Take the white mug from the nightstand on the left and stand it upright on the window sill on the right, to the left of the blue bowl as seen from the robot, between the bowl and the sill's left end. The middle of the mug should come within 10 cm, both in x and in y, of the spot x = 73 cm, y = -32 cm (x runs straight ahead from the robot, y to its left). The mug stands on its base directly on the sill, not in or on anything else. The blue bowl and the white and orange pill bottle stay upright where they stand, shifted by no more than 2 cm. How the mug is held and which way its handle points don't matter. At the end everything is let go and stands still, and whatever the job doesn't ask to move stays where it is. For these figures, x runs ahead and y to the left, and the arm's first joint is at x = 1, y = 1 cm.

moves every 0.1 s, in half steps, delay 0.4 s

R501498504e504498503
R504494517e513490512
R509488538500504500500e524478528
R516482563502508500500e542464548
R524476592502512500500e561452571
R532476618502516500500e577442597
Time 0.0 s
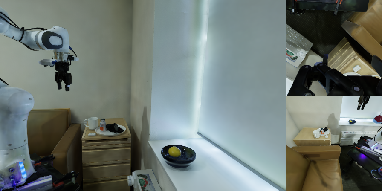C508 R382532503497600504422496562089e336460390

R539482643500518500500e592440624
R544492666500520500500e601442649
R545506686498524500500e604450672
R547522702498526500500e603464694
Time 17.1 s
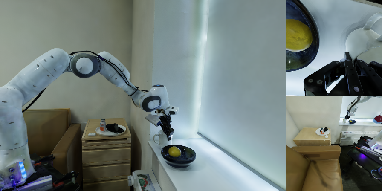C508 R540606510522597514462496592007e428494455

R503514505
R503514505
R501514504
R499514504
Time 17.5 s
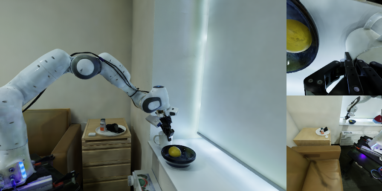C508 R540607510522597514462496592007e429495455

R498514502
R498514502
R496512501
R496510501498500500529
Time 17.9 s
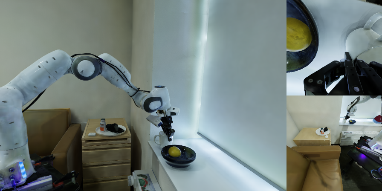C508 R541608510521597513461496592007e429496455

R496506501498500500529
R496500499498500500528
R498492500498500500518
R491446493498500500508
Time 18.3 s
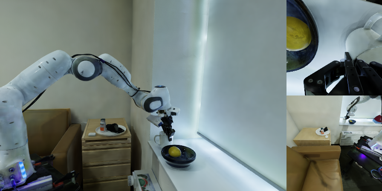C508 R541608510521597513461496592008e429497456

R481404489
R457372478
R434354469
R430390468
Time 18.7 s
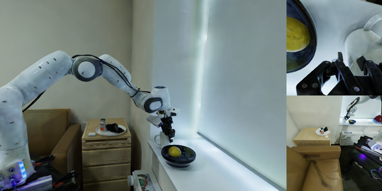C508 R541608511521597513461496592036e429497456

R436434469
R445474472
R457496476
R465502479
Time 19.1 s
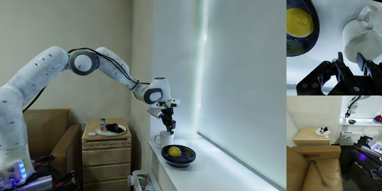C508 R541593511522597514461496592036e426490454

R470498482
R474494484
R478500485
R482508487
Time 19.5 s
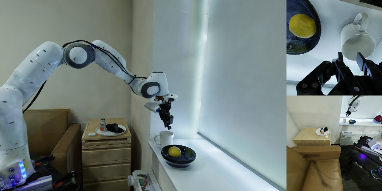C508 R537588510521597513460496592036e422483453

R489514490
R497514494
R502510498
R506504501
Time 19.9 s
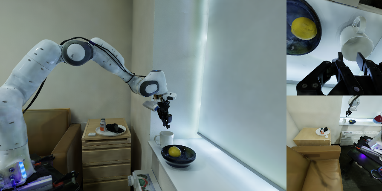C508 R535585509521597513460496592036e420481452

R506500503
R505500505
R506500503
R506500503
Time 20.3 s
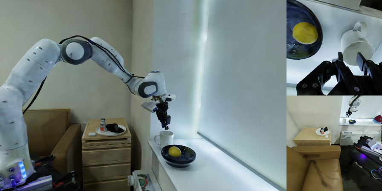C508 R533587507520597512461496592036e420480452

R506500503
R506500503
R506500503
R506500503
R506502503
R504502503
R504504501
R502504500
hold
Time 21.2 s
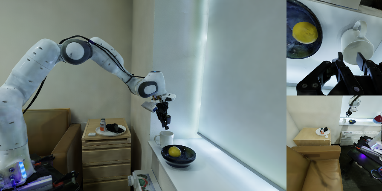C508 R533587507520597513461496592036e420480452

hold
hold
hold
hold
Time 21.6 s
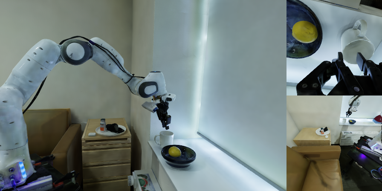C508 R534587508521597513461496592036e420480452

hold
hold
hold
hold
